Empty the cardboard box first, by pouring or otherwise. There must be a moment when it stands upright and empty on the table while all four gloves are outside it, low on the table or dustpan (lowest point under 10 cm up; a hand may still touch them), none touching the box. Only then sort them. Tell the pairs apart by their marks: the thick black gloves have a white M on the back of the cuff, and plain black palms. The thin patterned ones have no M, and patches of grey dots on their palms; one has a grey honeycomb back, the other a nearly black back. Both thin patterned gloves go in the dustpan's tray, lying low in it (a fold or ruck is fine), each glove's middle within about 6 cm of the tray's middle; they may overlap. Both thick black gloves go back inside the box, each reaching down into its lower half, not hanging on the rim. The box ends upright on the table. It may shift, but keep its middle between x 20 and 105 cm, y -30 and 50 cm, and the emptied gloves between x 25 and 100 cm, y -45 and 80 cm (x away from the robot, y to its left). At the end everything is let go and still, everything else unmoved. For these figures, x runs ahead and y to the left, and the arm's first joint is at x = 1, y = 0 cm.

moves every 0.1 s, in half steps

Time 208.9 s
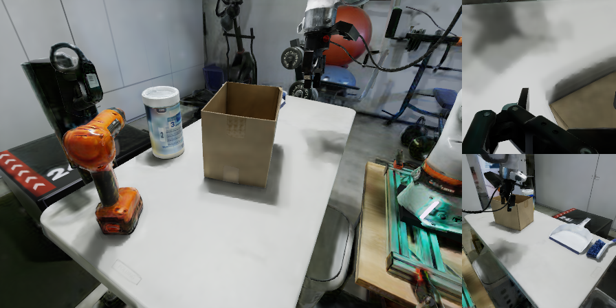C534 R569559429502596473441480422088e661467377

R493496502503498503465
R484492504505496506465
R464480510510492514467
R443468514517488520477
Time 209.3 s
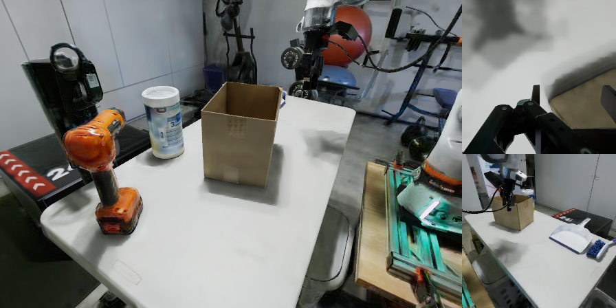C534 R567559430500597476443480421063e662467377

R425456519523484526486
R416446520526480531495
R432452517523484526500
R431454519523482526500
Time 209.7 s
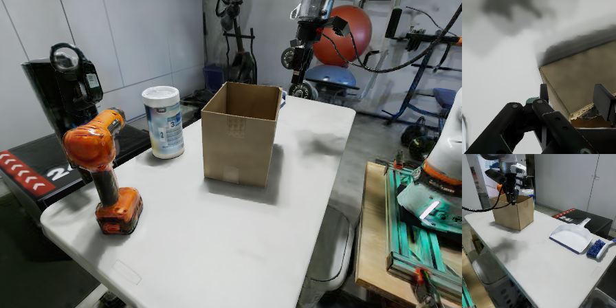C534 R556553432488598486451482415053e662467376

R426456521525482527500
R440464519523484522500
R431472519524482524500
R421478524527480527500
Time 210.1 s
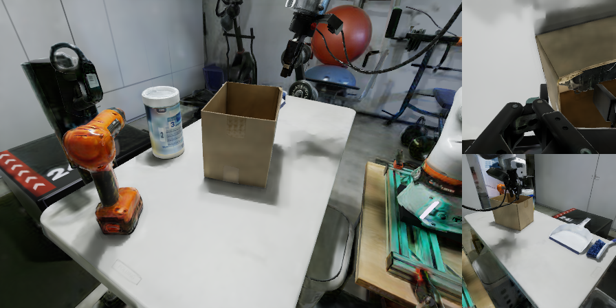C534 R545549435476597495459485410053e662467375

R435486520523484522500
R433500519523484522500
R433506519521484521500
R433510519521484521500
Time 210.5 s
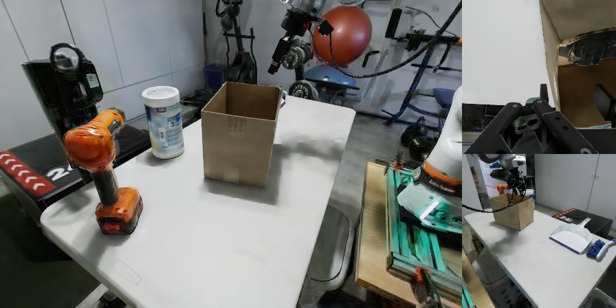C534 R537547437466594502466490406053e661467376

R452508512514488515500
R457506510513490512500
R462504509513490512500
R462502507510490514500
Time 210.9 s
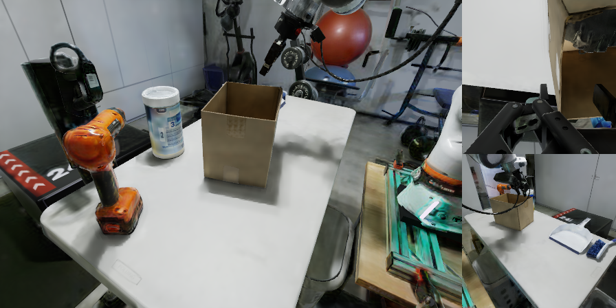C534 R530549439460591507471495404053e658467378

R467504506509492511500
R470502503507492511500
R474502502507494511500
R475500501505494510500
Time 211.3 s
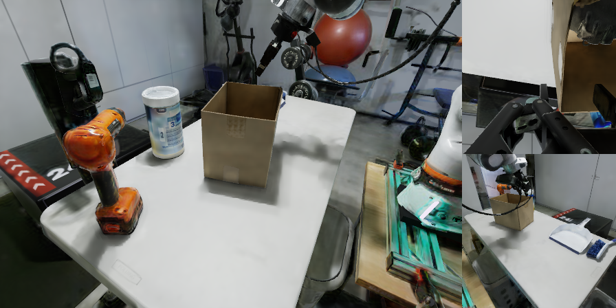C534 R526549441456589510474498403053e656467378

R477502501505494510500
R477500501505494510500
R481500500504494508500
R488500498503496505500
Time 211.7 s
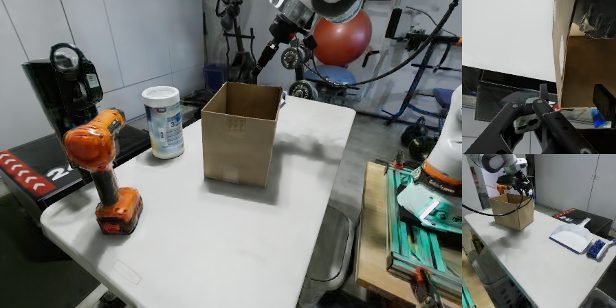C534 R523549441453588511476500403053e655467379

R490500497503496505500
R492498498
R492498498
R494498498
